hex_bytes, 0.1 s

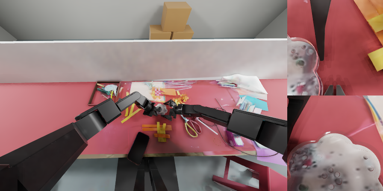R 156 600 211, -79 56 25, 30 0 95, 100. L 92 601 170, 63 71 -31, -44 0 -90, 3. Base. Camera 617, 0 87 49, 100 0 0

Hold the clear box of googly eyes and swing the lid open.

7FE8067FE7FD80B807000800800800800800800F8B800800800
